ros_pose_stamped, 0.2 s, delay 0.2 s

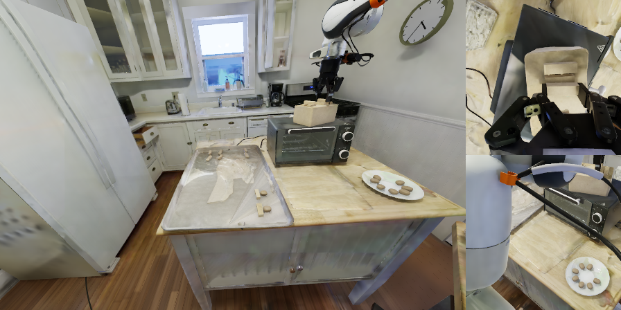R 605 -317 313, 0 0 -100, -94 33 0, 50. Camera 298 483 428, 71 -53 -47, -63 -78 -7
pose: {position: {x: 0.6050, y: -0.3166, z: 0.3129}, orientation: {x: 0.577, y: -0.817, z: 0.001, w: 0.001}}
gripper: {position: 0.0504}

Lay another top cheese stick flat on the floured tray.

pose: {position: {x: 0.6098, y: -0.2832, z: 0.3587}, orientation: {x: 0.570, y: -0.821, z: -0.004, w: -0.001}}
gripper: {position: 0.0106}
